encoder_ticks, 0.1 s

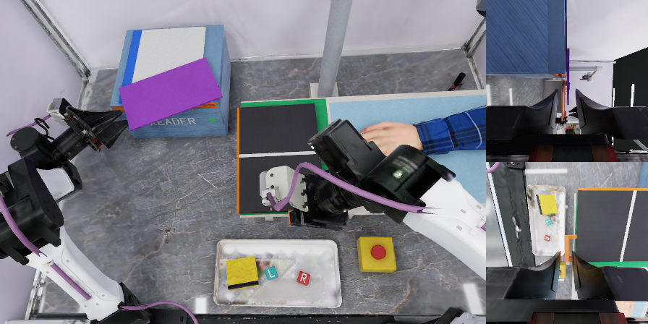R joints 44 84 79 -60 -26 -44, 197 -43 195, -3 58 -81, 100 6 1, 23. L joints 34 119 56 62 73 -90, 432 386 160, 78 -63 0, 1 0 100, 35. Camera -4 4 835, 43 11 -89, 6 -99 -10
2544,3009,2949,1368,1754,1545,23,2434,3400,2688,2756,2877,1027,35

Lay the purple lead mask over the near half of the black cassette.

2544,3009,2949,1368,1754,1545,24,2418,3388,2670,2763,2843,1032,36
